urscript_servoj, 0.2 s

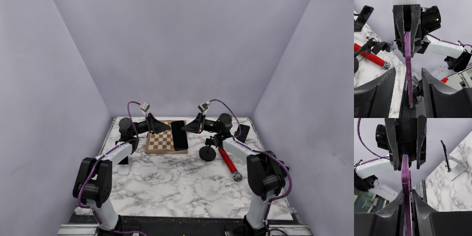R joints 17 109 76 51 -64 72, 395 -13 321, 15 98 14, 56 4 -83, 11. L joints -9 103 68 57 63 -75, 397 70 328, 28 -95 16, -58 -3 81, 39. Camera -87 21 884, 70 0 -71, 0 -100 -1
servoj([0.2931, 1.9049, 1.3244, 0.8874, -1.1150, 1.2634]) # right
rq_move(224) # right
servoj([-0.1600, 1.7936, 1.1820, 0.9895, 1.0942, -1.3052]) # left
rq_move(141) # left

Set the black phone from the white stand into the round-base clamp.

rq_move(255) # right
servoj([-0.2057, 1.8164, 1.2405, 0.9069, 1.0482, -1.2714]) # left
rq_move(142) # left
